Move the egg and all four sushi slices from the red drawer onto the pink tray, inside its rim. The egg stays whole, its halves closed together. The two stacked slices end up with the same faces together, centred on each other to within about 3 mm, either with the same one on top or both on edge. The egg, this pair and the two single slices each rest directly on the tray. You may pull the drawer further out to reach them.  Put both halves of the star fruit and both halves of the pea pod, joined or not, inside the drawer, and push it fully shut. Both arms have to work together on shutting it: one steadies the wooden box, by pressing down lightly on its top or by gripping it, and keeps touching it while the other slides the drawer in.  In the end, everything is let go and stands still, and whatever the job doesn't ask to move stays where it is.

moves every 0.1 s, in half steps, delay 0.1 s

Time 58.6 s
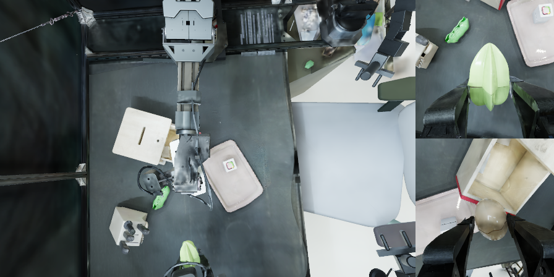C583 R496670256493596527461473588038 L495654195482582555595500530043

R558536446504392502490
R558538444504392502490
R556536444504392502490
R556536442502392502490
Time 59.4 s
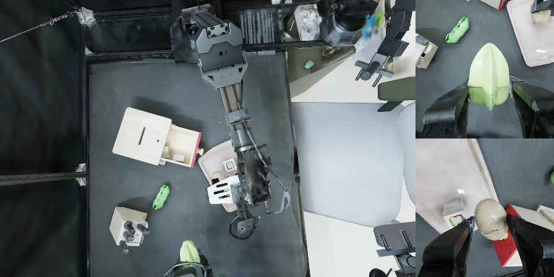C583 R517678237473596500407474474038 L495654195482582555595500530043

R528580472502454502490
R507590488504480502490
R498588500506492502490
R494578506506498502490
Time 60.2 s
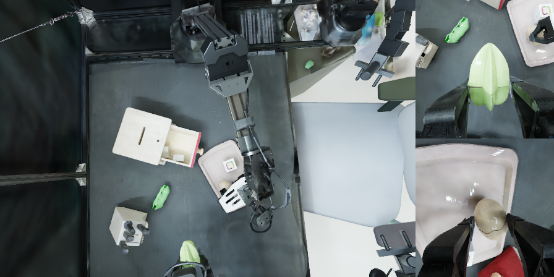C583 R523694231475596491419474448038 L495654195482582555595500530043

R495524508504502502509
R493524508504502500505
R493522508
R495518508
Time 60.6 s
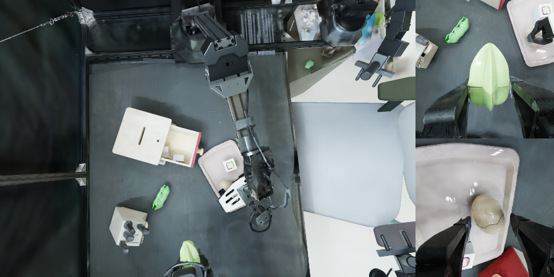C583 R523695231474596492419474448047 L495654195482582555595500530043

R496512506
R496506502
hold
hold
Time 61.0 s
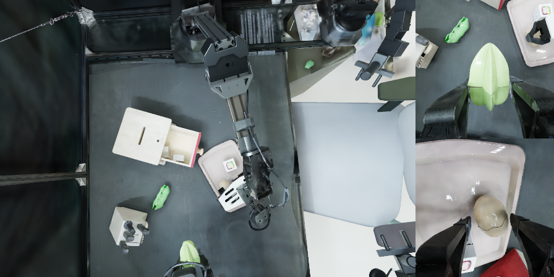C583 R522697232474596493419474448047 L495654195482582555595500530043

hold
R496496498
hold
R500474500
R502448500
R496412506500496498489
R489378507496490496489
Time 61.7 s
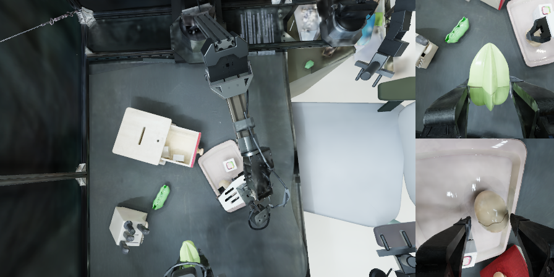C583 R522695234473596496419475447045 L495654195482582555595500530043

R452388533497472488460
R418414559499454480464
R392444579502446476479
R386458589504448474500
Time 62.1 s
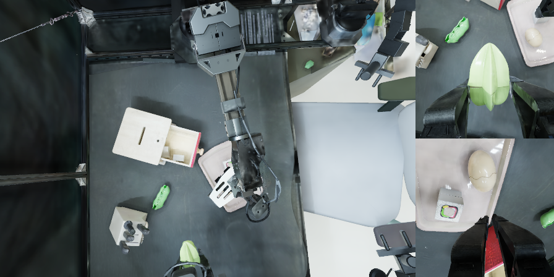C583 R514681241483598494431483430001 L495654195482582555595500530043

R392462591504448474500
R398466591506446474500
R414472580506454476500
R427478571505460480500
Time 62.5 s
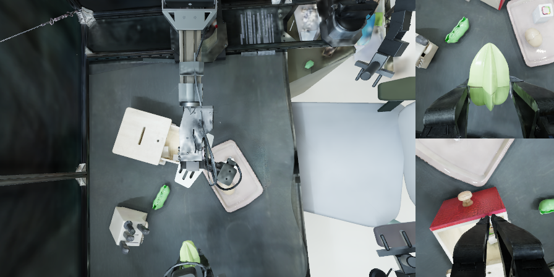C583 R494676256500600496457496410000 L495654195482582555595500530043

R450484553503472484500
R469486538503480488500
R489492521500490494500
R499494512500494496500
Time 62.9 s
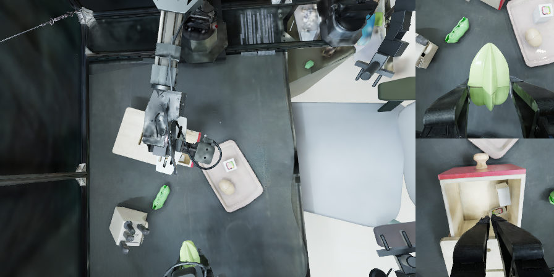C583 R484673265509600499473501404000 L495654195482582555595500530043

R504496504
R504498502
R504498502
R502496504
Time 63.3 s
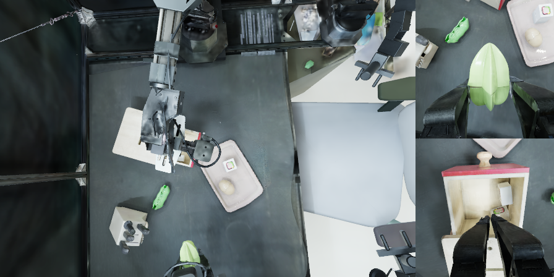C583 R484673266510599499474502403000 L495654195482582555595500530043

R502498502
hold
hold
hold
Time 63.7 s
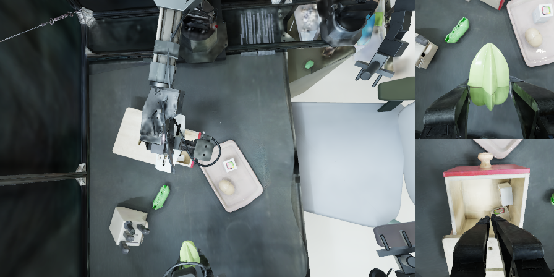C583 R484673266511599499475502403000 L495654195482582555595500530043

R497524488493500510500
R490546471483500521500
R490570465485500521500
R498584466489498515500
R501582478497498508500
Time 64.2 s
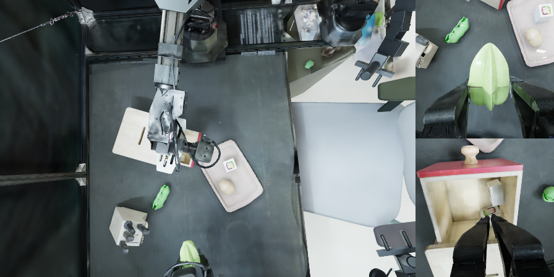C583 R481680262502600490474491404000 L495654195482582555595500530043

R501570486
R505558490
R506550494
R506538498
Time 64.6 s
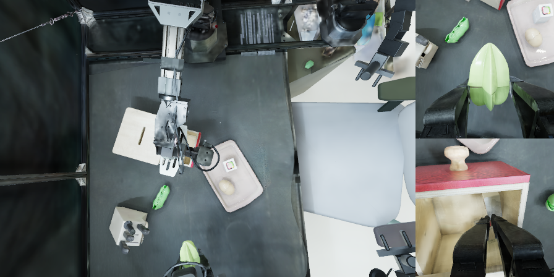C583 R481689259499599488475489404000 L495654195482582555595500530043

R508526501
R508518501
R508518501
R508516501
R508518501
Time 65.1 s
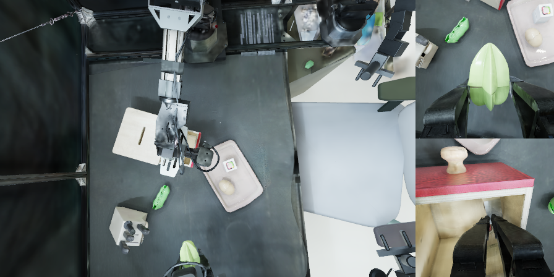C583 R481691259499599488475489404000 L495654195482582555595500530043

R509514515
R510512531
R509506539
R509504545
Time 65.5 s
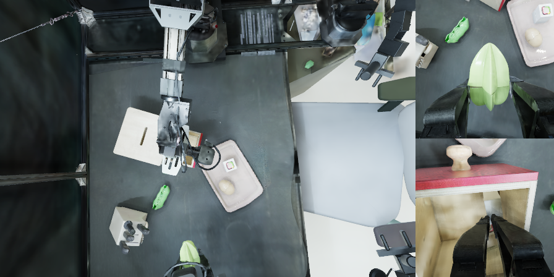C583 R481691261499599488475488404000 L495654195482582555595500530043

R506504530
R505504514
R505488512
R507474516
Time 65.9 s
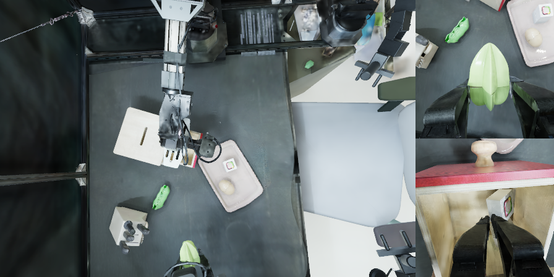C583 R482692266499600490475490404000 L495654195482582555595500530043

R505464508502500494500
R504460494503500490500
R501466486501500492540
R495476486496500498540
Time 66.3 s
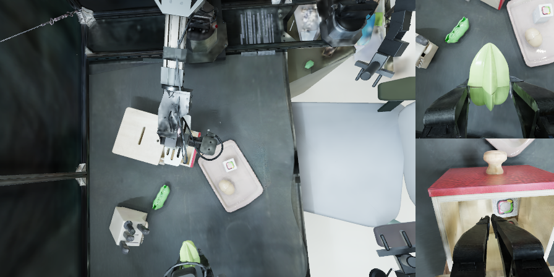C583 R484689268503600494475495403005 L495654195482582555595500530043

R493486489496500500531
R493488489496500500511
R495488492
R493488489
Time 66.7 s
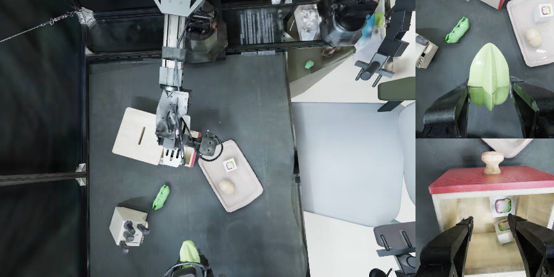C583 R484688267504600494476495403041 L495654195482582555595500530043

R492490493
R496494496
R498496498
R500496498
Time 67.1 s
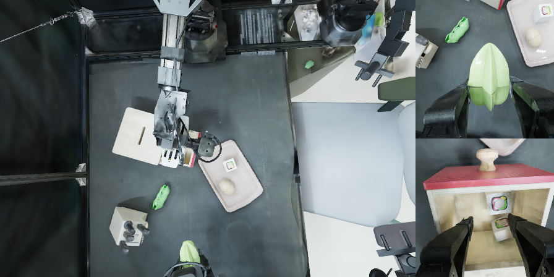C583 R483687266504600493475494403041 L495654195482582555595500530043

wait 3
R500472500502500506500
R500446500505500512500
R498436468503500516500
R498442438501498514500
R495486420497498510500
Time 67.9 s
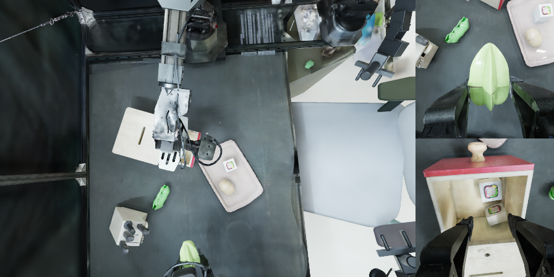C583 R481677263497600493475492404041 L495654195482582555595500530043

R491532419497500508500
R496568446
R502590474
R505586486
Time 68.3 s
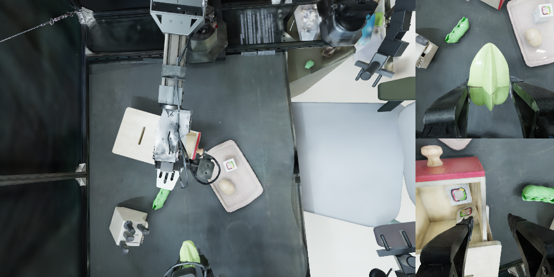C583 R479680251493599490475488404041 L495654195482582555595500530043

R504584494
R506570500506498500500
R506558502
R506542506
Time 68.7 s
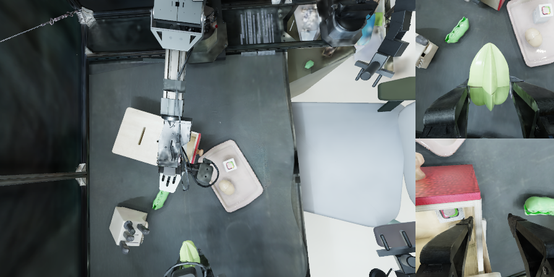C583 R478690248493599489475488404042 L495654195482582555595500530043

R508528507
R509524517
R510522525
R512522529
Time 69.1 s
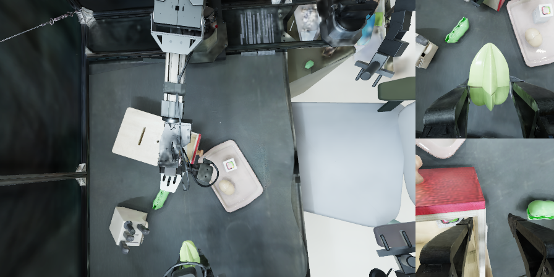C583 R478693249493599490475488404042 L495654195482582555595500530043

R514516531
R513504521
R511504515
R510484507
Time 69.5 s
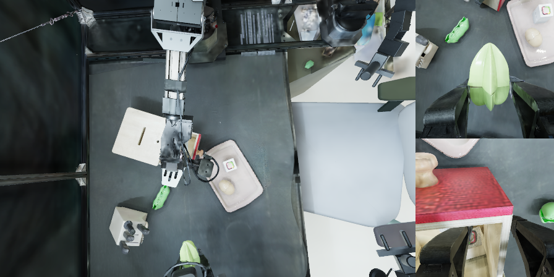C583 R479695252493599491475489404042 L495654195482582555595500530043

R510466501
R510432497
R511406491
R517402509500498500500
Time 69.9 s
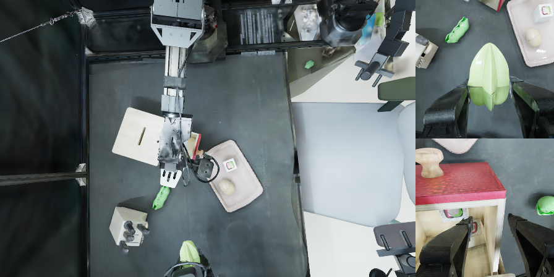C583 R479689252493599492475491404042 L495654195482582555595500530043

R522410528502498498500
R528448554504498498500
R532480568506498500500
R530504566508496501500
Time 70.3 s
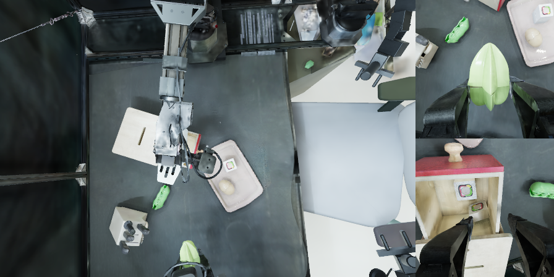C583 R481675258493600493474492404042 L495654195482582555595500530043

R524512554508496501500
R516512531
R511510517
R509508509
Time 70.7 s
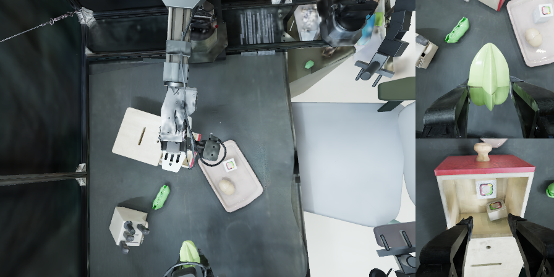C583 R483676265494600496475494403042 L495654195482582555595500530043

R509508509
R509508509
R508504505
R504502502
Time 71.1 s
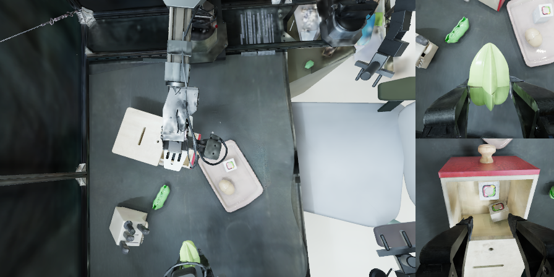C583 R484676266493600496476495403042 L495654195482582555595500530043

hold
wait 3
R498520500498502500500
R496540498
R496562496496502498500
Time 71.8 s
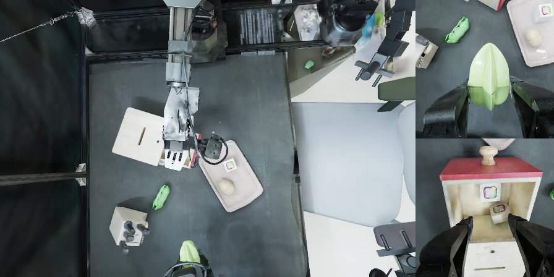C583 R484678266493600496475494403042 L495654195482582555595500530043

R492578495498504498500
R492582499
R490574501500504498500
R490562501
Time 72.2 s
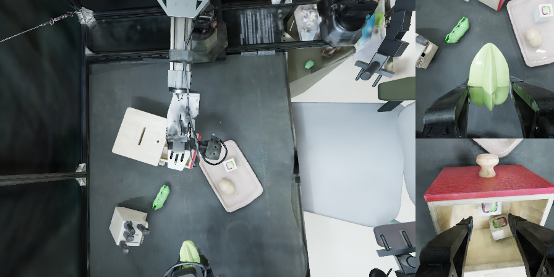C583 R484688265494600493475491403042 L495654195482582555595500530043

R488552501
R488548501
R490548503504504498500
R490536503504504498500
